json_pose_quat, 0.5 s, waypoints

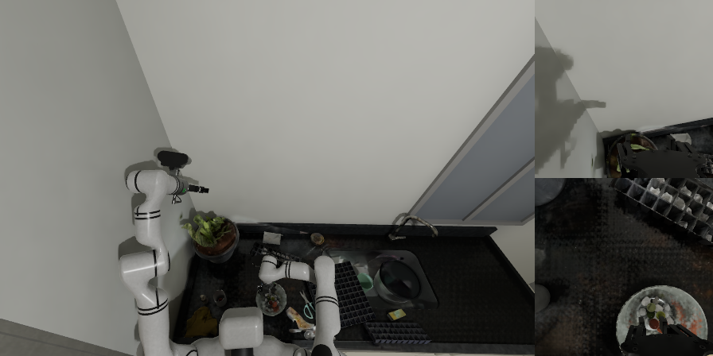R 296 -57 88, 0 2 -100, 18 -98 -2, 27. L 523 225 592, 61 -7 -79, -16 -99 -3, 62. Camera -53 -57 1255, 70 1 -72, 2 -100 1
{"right": {"position": [0.296, -0.057, 0.088], "rotation": [0.008, -0.996, -0.093, -0.002], "gripper": 0.027}, "left": {"position": [0.523, 0.225, 0.592], "rotation": [0.011, 0.942, -0.078, 0.326], "gripper": 0.062}}

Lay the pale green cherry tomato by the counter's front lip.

{"right": {"position": [0.296, -0.069, 0.079], "rotation": [-0.001, -0.991, -0.135, 0.001]}}
